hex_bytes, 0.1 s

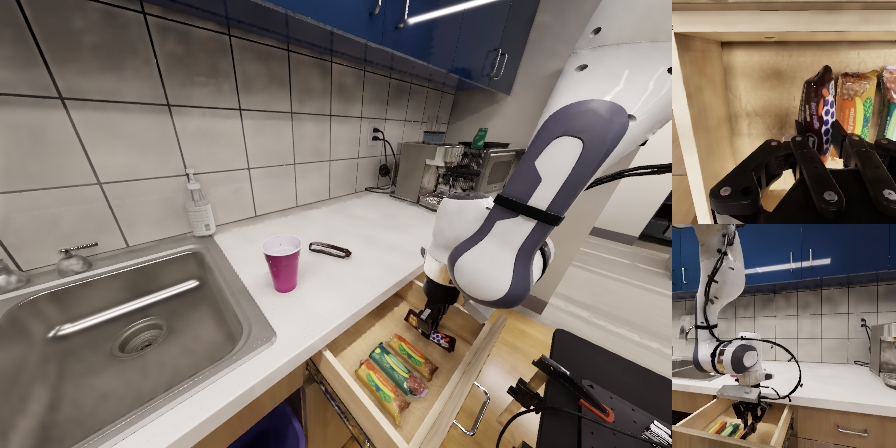R 246 451 366, 1 100 -2, -76 0 -65, 30. Camera 553, 1 42 91, 100 -3 0

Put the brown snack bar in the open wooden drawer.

8037FF831800800800FFE
